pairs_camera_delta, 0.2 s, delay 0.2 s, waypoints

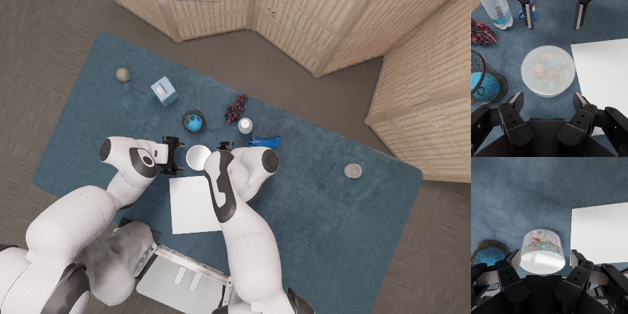R -69 15 1105, -52 1 86, -6 100 -5, 75. L -206 -1 1112, 53 6 85, -5 100 -4, 75. Camera 1200, 1 -5 -100

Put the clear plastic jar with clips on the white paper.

R: position x=-8 y=-8 z=+10 rotation rx=+0.1 ry=-1.4 rz=-0.4 grip=+1 | L: position x=+0 y=+0 z=+0 rotation rx=-0.3 ry=-0.1 rz=-0.1 grip=+1
